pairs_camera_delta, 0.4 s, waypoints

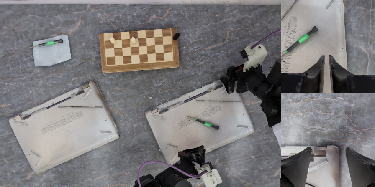R 321 -66 693, -27 -56 78, 93 -37 6, 63. L 212 193 669, 85 -41 33, 43 90 3, 8. Camera 739, 0 3 -100

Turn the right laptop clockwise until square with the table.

R: position x=+0 y=+7 z=+20 rotation rx=-1.7 ry=-0.3 rz=+0.0 grip=+1 | L: rotation rx=+0.0 ry=-0.1 rz=+0.0 grip=-1
